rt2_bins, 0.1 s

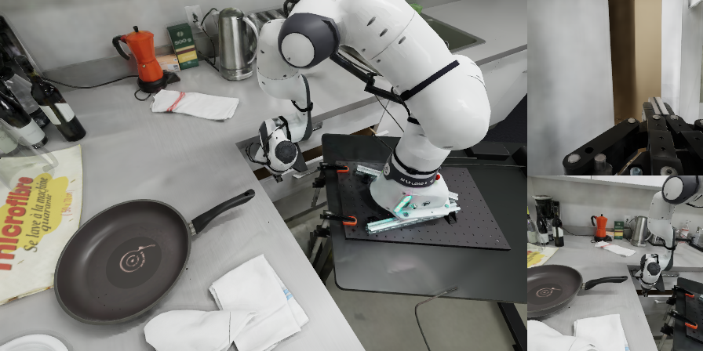R 375 -247 216, 13 -49 -86, -39 77 -50, 0. Camera 360 507 1100, 5 -64 -77, -100 -7 0

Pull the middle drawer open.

0 129 128 128 127 127 128 255
